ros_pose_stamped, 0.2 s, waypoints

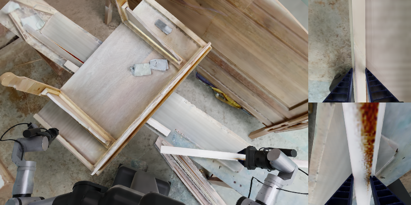R 366 -450 51, -5 18 -98, -97 -24 1, 34. L 116 592 4, 15 15 -98, 93 -35 9, 28. Camera 278 97 1220, 18 2 -98, 34 -94 5
right_pose: {position: {x: 0.3658, y: -0.4503, z: 0.0512}, orientation: {x: -0.784, y: 0.614, z: 0.076, w: 0.056}}
right_gripper: {position: 0.0339}
left_pose: {position: {x: 0.1157, y: 0.5922, z: 0.0036}, orientation: {x: -0.814, y: -0.571, z: -0.103, w: 0.017}}
left_gripper: {position: 0.0281}

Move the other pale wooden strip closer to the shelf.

right_pose: {position: {x: 0.3812, y: -0.4310, z: 0.0514}, orientation: {x: -0.725, y: 0.682, z: 0.067, w: 0.065}}
right_gripper: {position: 0.0000}
left_pose: {position: {x: 0.1132, y: 0.5864, z: -0.0024}, orientation: {x: -0.813, y: -0.573, z: -0.097, w: 0.012}}
left_gripper: {position: 0.0000}
